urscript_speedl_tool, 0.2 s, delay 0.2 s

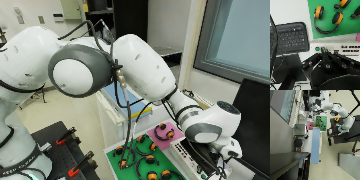R 284 598 336, -1 100 0, -40 -1 92, 0. Camera 697, -1 50 87, 100 1 0

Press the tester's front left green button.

speedl(in_tool([-0.002, -0.002, 0.016, 0.00, 0.00, 0.00]), a=5)
rq_move(255)
